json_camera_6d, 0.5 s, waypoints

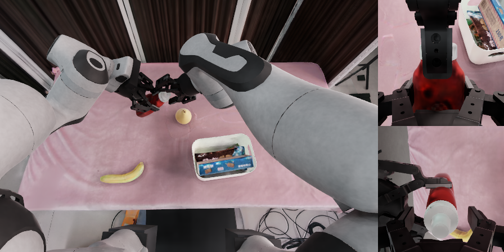R -88 -101 694, -75 24 62, 66 32 68, 68. L -118 -91 721, 65 32 69, -3 92 -39, 53. Camera 874, -1 -39 -92
{"right": {"position": [-0.088, -0.101, 0.694], "rotation": [0.037, -0.917, 0.397, 0.659, 0.322, 0.680], "gripper": 0.068}, "left": {"position": [-0.118, -0.091, 0.721], "rotation": [0.757, -0.232, -0.610, -0.034, 0.919, -0.392], "gripper": 0.053}}

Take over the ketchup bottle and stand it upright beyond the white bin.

{"right": {"position": [-0.091, -0.102, 0.697], "rotation": [0.037, -0.918, 0.395, 0.656, 0.320, 0.683], "gripper": 0.005}, "left": {"position": [-0.119, -0.092, 0.720], "rotation": [0.758, -0.232, -0.610, -0.034, 0.920, -0.392], "gripper": 0.014}}
